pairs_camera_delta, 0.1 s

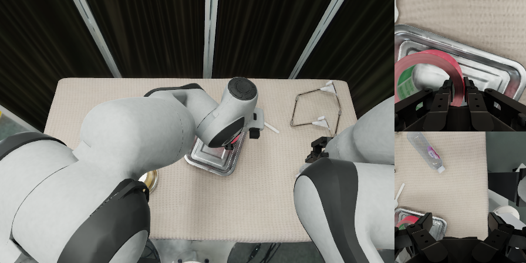R 258 110 566, 0 40 92, -9 91 -40, 85. L 104 26 878, 0 38 92, -6 92 -38, 15. Camera 873, 0 -39 -92

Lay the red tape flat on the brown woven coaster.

L: position x=-4 y=-15 z=-55 rotation rx=-0.6 ry=+0.0 rz=+0.1 grip=-15
